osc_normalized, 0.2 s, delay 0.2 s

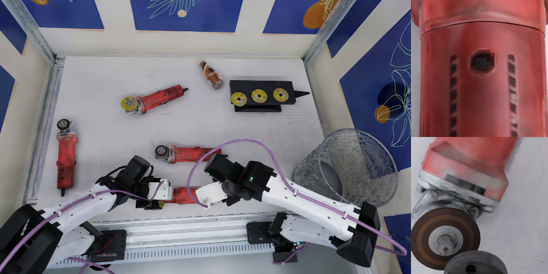R 140 -108 130, 13 15 -98, 91 38 18, 26. L 141 89 27, -3 -60 -80, -100 5 0, 49. Camera -18 23 925, 39 -10 -91, -6 -99 9

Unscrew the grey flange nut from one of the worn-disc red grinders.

[-0.003, 0.002, -0.001, 0.000, 0.000, 0.000, 1.00, 0.000, 0.000, 0.000, 0.000, 0.000, 0.000, 0.87]
